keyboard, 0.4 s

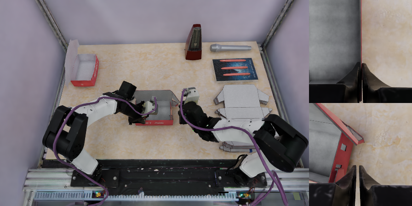R 89 897 450, -29 53 79, 96 17 23, 4. L -81 917 415, 64 77 -2, -1 -2 -100, 2. Camera 969, -3 87 49, 100 4 0

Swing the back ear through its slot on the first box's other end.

L> x2
